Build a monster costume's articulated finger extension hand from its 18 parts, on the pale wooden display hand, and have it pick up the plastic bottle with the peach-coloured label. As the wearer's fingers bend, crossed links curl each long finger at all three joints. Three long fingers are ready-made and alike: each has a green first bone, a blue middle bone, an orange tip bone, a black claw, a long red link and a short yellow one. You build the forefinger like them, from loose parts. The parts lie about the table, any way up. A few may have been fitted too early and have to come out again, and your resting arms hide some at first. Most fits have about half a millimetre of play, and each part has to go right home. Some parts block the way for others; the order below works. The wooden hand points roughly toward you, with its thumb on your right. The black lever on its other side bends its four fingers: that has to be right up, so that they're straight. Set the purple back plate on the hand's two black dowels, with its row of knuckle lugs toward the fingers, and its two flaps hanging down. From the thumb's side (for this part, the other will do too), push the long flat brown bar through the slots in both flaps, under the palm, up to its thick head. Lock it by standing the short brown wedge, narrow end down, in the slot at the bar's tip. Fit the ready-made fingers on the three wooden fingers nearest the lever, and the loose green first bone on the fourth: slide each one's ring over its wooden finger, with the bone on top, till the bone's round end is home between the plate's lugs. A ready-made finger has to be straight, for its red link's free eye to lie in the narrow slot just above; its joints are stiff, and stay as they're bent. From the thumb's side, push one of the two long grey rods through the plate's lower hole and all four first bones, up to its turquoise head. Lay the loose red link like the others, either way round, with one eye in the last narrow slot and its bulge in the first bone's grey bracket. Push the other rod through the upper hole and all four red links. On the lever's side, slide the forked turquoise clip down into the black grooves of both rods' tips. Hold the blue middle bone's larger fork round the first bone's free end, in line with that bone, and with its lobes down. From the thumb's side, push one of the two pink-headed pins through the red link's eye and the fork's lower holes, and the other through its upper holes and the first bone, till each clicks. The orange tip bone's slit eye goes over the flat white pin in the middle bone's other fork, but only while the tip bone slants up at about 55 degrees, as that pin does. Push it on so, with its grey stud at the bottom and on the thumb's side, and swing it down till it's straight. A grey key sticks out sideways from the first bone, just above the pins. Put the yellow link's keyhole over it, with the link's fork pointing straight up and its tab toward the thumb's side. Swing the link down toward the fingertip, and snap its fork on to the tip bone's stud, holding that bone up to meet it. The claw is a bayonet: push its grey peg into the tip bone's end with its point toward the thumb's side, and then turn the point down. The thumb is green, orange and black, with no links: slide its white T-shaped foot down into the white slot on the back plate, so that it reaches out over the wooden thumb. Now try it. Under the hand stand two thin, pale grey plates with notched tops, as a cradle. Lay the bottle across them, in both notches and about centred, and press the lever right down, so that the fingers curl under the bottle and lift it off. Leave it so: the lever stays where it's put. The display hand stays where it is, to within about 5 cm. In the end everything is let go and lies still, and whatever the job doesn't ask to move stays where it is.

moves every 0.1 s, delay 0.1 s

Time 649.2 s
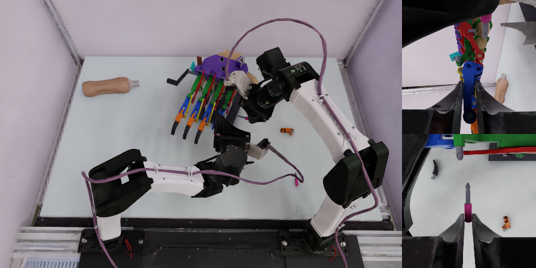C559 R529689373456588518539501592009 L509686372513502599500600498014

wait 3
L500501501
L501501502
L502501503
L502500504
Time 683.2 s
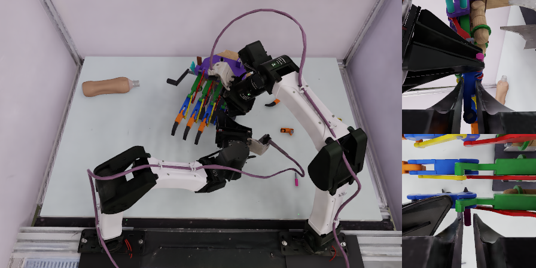C559 R514689379446583515538508592012 L510687376512503599499600497014

R507502496499500497500
R506502496499500497500
R506502496499501497504
R506502496499501497500
R506502496499500497500
R505501495
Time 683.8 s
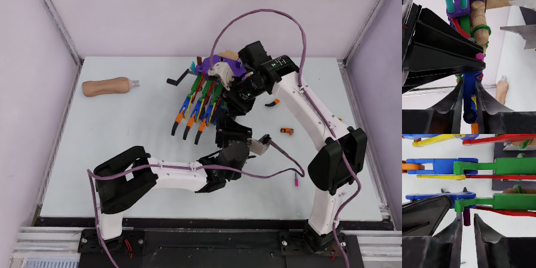C559 R514689379447583515538508592014 L510687376513503599499600497014

R504500495
R504500495
R504500495
R503500495 L499498500
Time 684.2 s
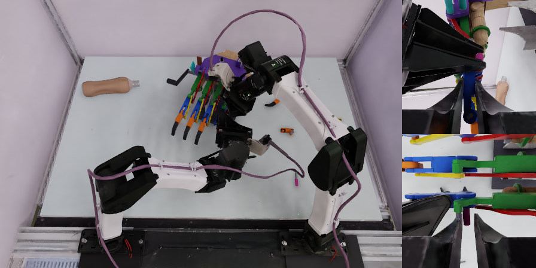C559 R514690379448584515538507592014 L511687376513503599499600497014

R502499496 L499498500
R501499496 L499498500
R501498497 L499498500
R500498498 L499498500
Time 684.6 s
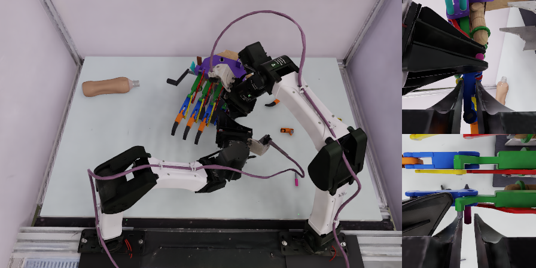C559 R515690378449585514538508592014 L511687376513503599499600497014

hold
hold
hold
hold
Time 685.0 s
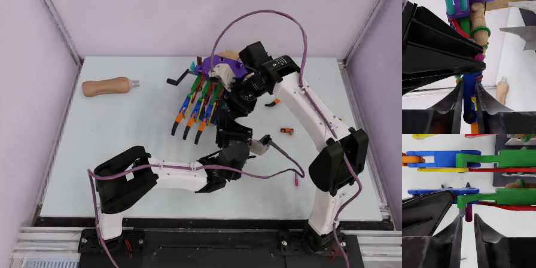C559 R515689378448584514538508592014 L511687376513503599499600497014

R506500498
R514499496
R521494497
R525488498
R530483499500501502500
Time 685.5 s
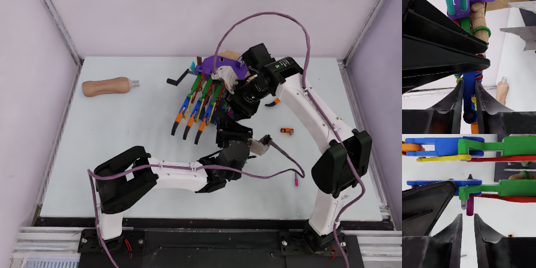C559 R519689377449585514538507592014 L511687376513503599499600497014

R533481498
R539484496499504501500
R543486494500506500500
R554490489500511500507
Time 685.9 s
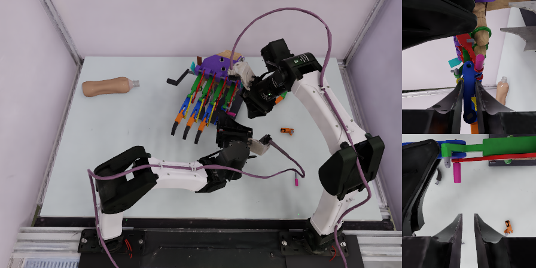C559 R530686377450585516542508590014 L511687376513503599499600497014

R563497482499515499507
R570506475498519498509
R570510472498521497505
R566516467498522496507
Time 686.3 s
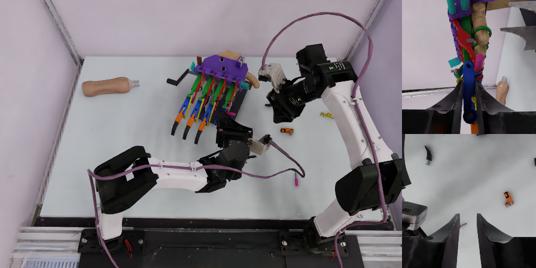C559 R550684370454586524557508582023 L511687376513503599499600497014

R563518465498523495505
R555527461497525494500
R549533458497528493500
R534545457496532493500
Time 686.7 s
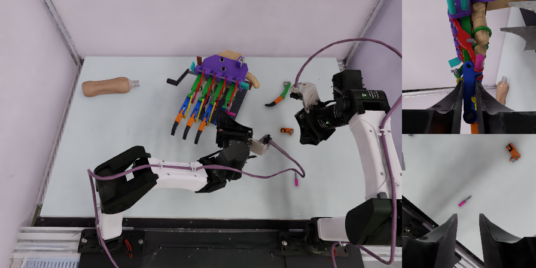C559 R568690355465588530575507566028 L511687376513503599499600497014

R525551459496537493500
R511557470499541494500
R503559480502544495500
R496553493506541497500
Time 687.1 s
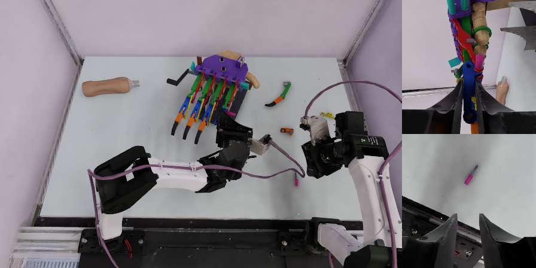C559 R574708337480592534591505540028 L511687376513503599499600497014

R497545501509540499500
R500533510512537501500
R501527513513534502500
R502514515510525501500
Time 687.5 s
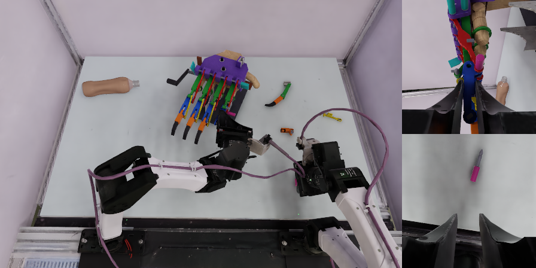C559 R571724331493591541599502513028 L511687376513503599499600497014

R503505516508518501500
R504498516505512500500
R504498513504509500500
R504500510502507499500
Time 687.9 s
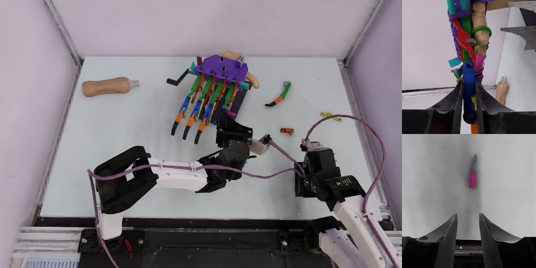C559 R571726333497588548600504500028 L511687376513503599499600497014

R504500508502506499500
R503500507501504499500
R502500504
R501500502
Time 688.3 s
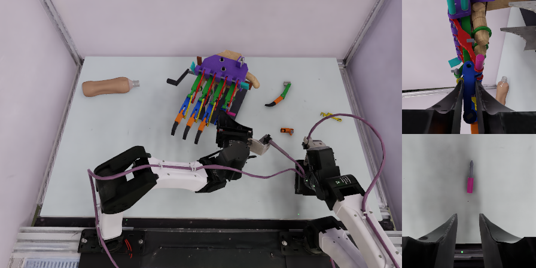C559 R572726335500587549600503495028 L511687376513503599499600497014

hold
hold
hold
hold
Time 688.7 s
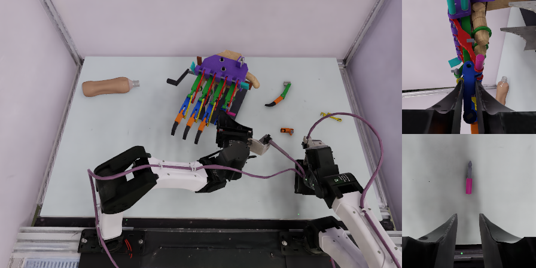C559 R572726335501588548600503494028 L511687376513503599499600497014

R500508506500502500500
R500515510500504500500
R500517510500504500500
R501519510499504500500
R501515510500504500500
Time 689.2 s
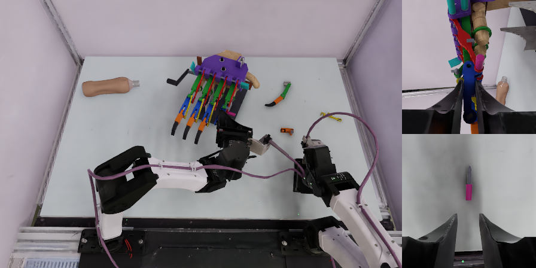C559 R572730337502588547600502491028 L511687376513503599499600497014

R500513512502504500500
R500512510502503500500
R501511508
R501510506
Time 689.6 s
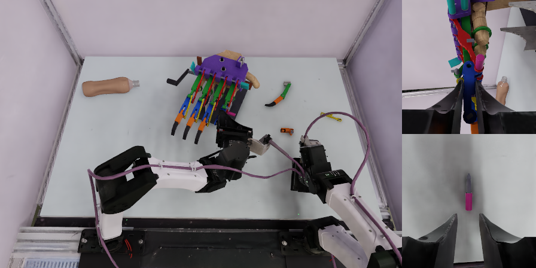C559 R572734339504588547599502489028 L511687376513503599499600497014

R501508505
R501510503
R501510501
R501509500
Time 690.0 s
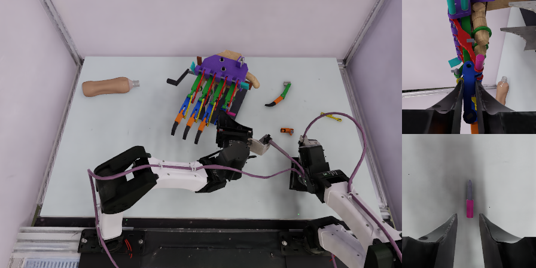C559 R572736341503588548599502488028 L511687376513503599499600497014

R501506499
R501504499
R501503499
R501504498
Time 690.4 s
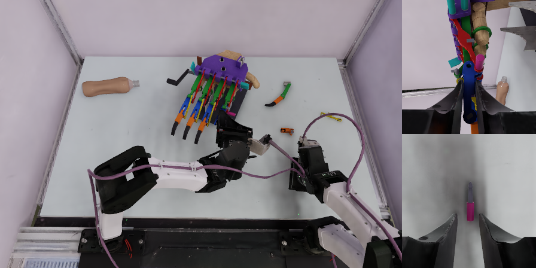C559 R572737342503587549599503488028 L511687376513503599499600497014

R502504497
R502504497
R501502498
hold
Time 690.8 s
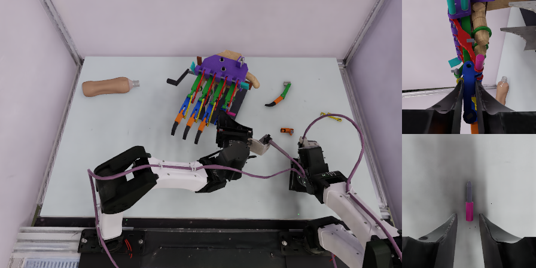C559 R572738341504588548599502488028 L511687376513503599499600497014

hold
R500502499
R500504499
R500503499
R500503498
R500504497
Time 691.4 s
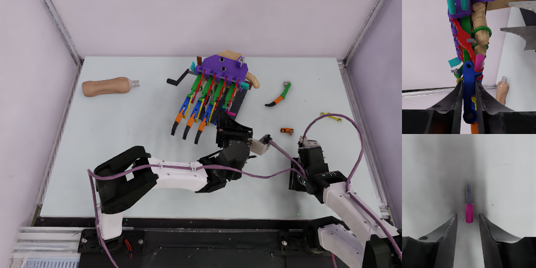C559 R573738342504587549599502488028 L511687376513503599499600497014

R500504497
R500504497
R500504496
R500504495
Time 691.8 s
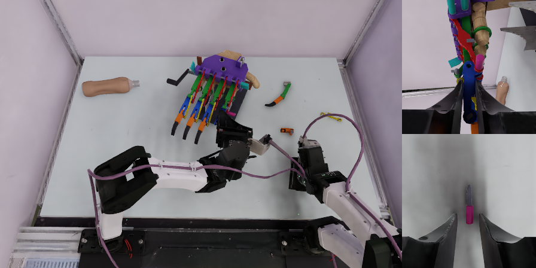C559 R573738342504587549599502488028 L511687376513503599499600497014

R500503495
R500504495498499500472
R500504495498499500472
R499504495497499501482
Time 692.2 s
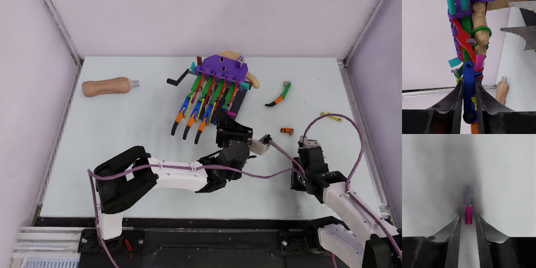C559 R573738342505587550599502487014 L511687376513503599499600497014

R498504494497499501492
R498504494497499501492
R498504494497499501492
R498504494497499501492
R498504494497499501492
R498504494497499501492
R498504494497499501492
R498504494497499501492
R498504494497499501492
R498504494497499501492
R498504494497499501492
R498492494497499501492
R498481494497499501492
R499472494497499501492
R498465496
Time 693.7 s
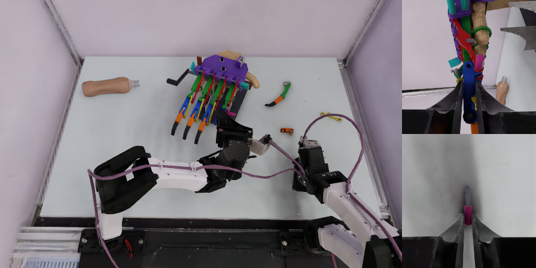C559 R573737341505588547599501487009 L511687376513503599499600497014

R497467503
R497475504502499502492
R497484503
R497486504502499502492
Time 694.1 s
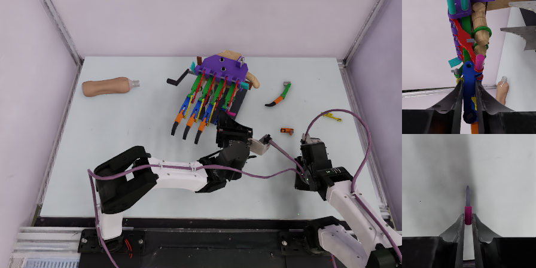C559 R573732339506589545599500487009 L511687376513503599499600497014

R496485507504499502492
R496484509504499502492
R496485509504499502492
R497489507503499502492
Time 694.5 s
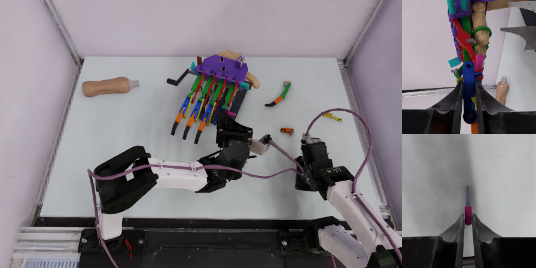C559 R573730340505589545599501487009 L511687376513503599499600497014

R498496503
hold
hold
hold
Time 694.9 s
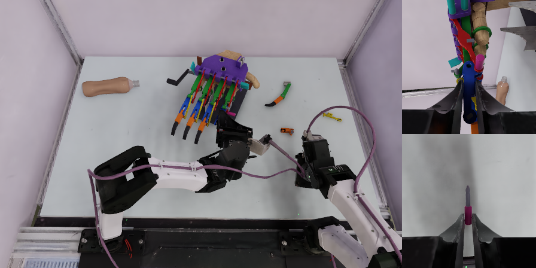C559 R572728341503588547599503487009 L511687376513503599499600497014

hold
R496493509498492499492
R491486519496485499492
R484477538493474500492
R479473551493466501492
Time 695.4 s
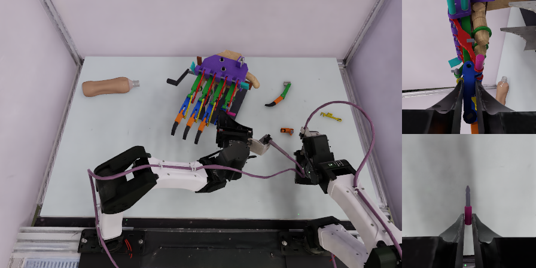C559 R571726344500589545600503495009 L511687376513503599499600497014

R473472555493460503492
R469471554495457504492
R462468546496456506492
R458466539496456507492
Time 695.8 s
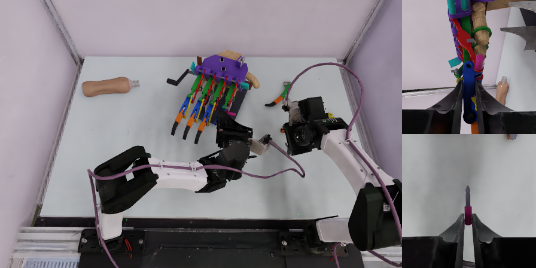C559 R564716364484591537596505528009 L511687376513503599499600497014

R452462526496457508492
R447459516495458508492
R442457502495459509492
R440456493494460509492
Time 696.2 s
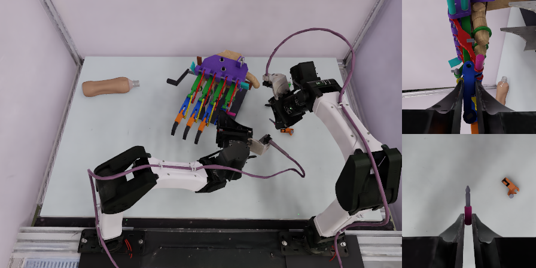C559 R551702379466589530578509562009 L511687376513503599499600497014

R445461483493464509492
R449466478492467508492
R458479476492474507492
R464488477492479506492
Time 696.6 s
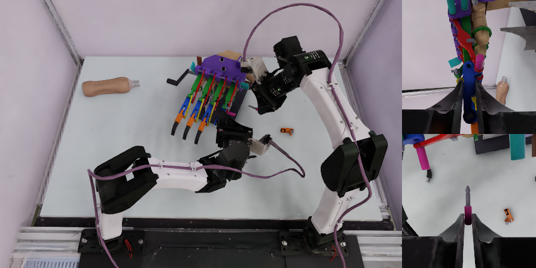C559 R535687381452586517552512585009 L511687376513503599499600497014

R470500482492486504492
R472506489493491503492
R479507493494495502492
R485506493495497502492
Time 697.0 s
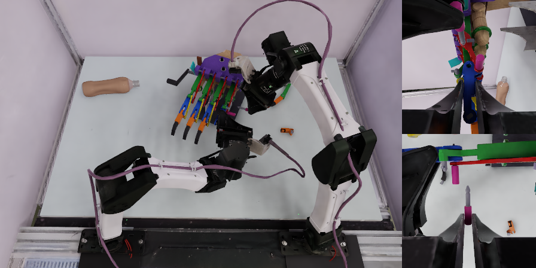C559 R527685378448585508540515590009 L511687376513503599499600497014

R491503493496498502492
R493501493496499502492
R493501493496499502492
R493501493496499502492
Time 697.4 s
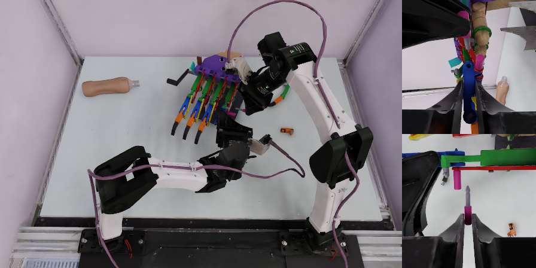C559 R526685378449585507539516591009 L511687376513503599499600497014

R493501494497499502492
R494501496497499502492
R496502498
R498502499
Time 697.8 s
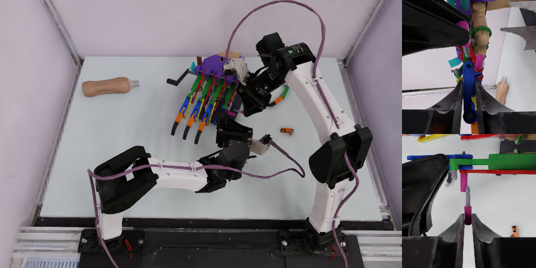C559 R524685376447585504537519591009 L511687376513503599499600497014

hold
hold
hold
R499500501501500501492
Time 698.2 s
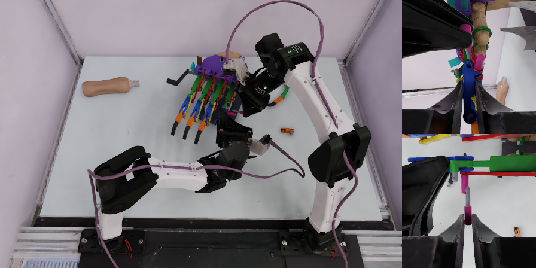C559 R524686376446584503538520590009 L511687376513503599499600497014

R497500502501500502492
R495500503501501503492
R493500504501501504492
R492501505502501504492
R491502505502501505492
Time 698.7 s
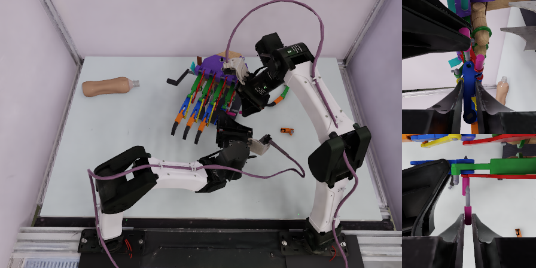C559 R523685377445583503538521590009 L511687376513503599499600497014

R493503503502501503492
R496502502502500502492
R498499502
R499498502
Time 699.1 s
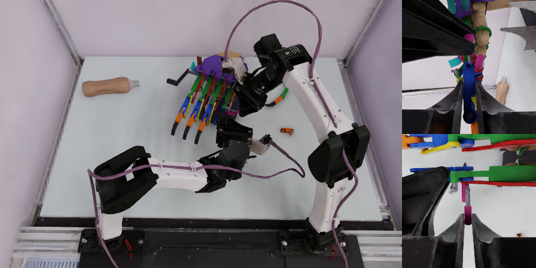C559 R521686377443582504538523590009 L511687376513503599499600497014

R499498501
R499498501
hold
R500498500
R500496499
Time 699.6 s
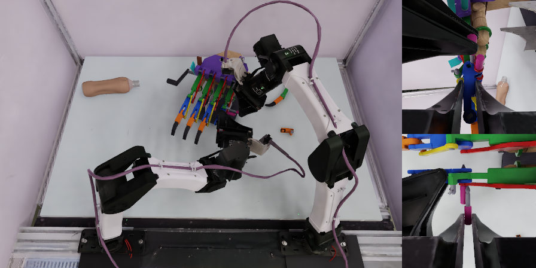C559 R521687378443582504538522590009 L511687376513503599499600497014

R500495499
R500495499
R501497499
hold
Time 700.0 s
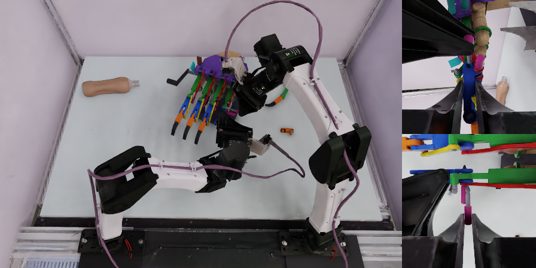C559 R521686378442581505538521590009 L511687376513503599499600497014

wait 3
R499501501
R498501501
R497502501
R496502502
R497502502
R498502502
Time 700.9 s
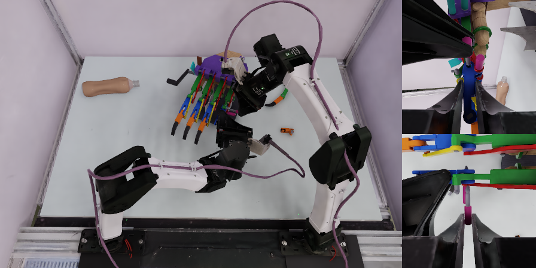C559 R521686377442581505537521590009 L511687376513503599499600497014

R499502503
R499502503
R499502503
R499502503
R499502503
R499502503
R499502503
R499502502
R499502502
R499502502
R500501502
hold
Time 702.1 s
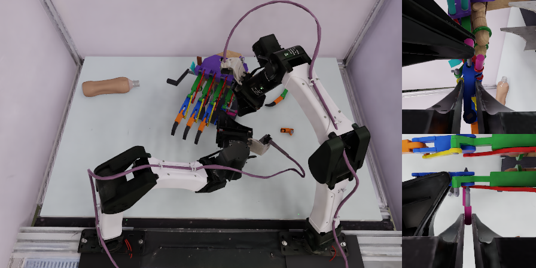C559 R520686378442581505537521590009 L511687376513503599499600497014

hold
R500499501
R499499501
R498499501
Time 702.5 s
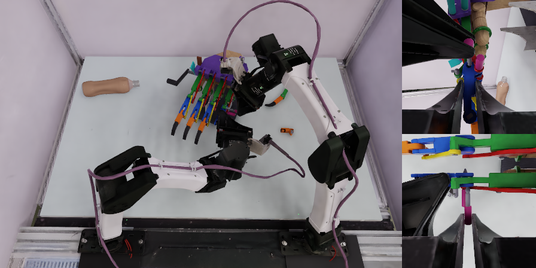C559 R520686378442581505537521590009 L511687376513503599499600497014

R497500500
R498500500
hold
hold
